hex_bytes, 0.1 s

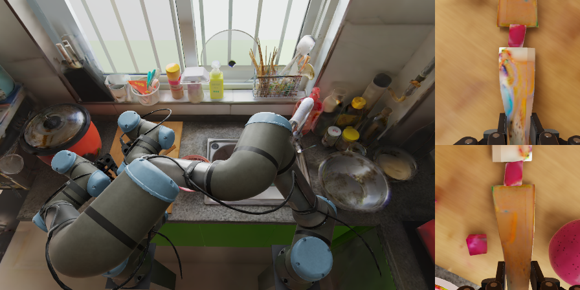R -287 945 558, 7 99 8, -53 -3 85, 28. L -452 968 446, 20 96 18, 59 2 -81, 25. Camera 1187, -1 83 56, 100 2 0

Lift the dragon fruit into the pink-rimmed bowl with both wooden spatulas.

8008007F2800800800FFD8057FC7F2800800800FE7
